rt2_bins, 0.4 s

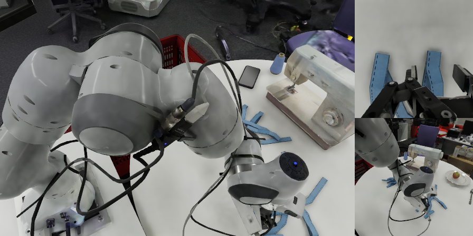R 494 -320 17, -1 3 -100, 20 98 2, 56. Camera 144 -432 843, 31 55 -77, 87 -49 0

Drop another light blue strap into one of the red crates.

0 128 128 128 128 127 129 91
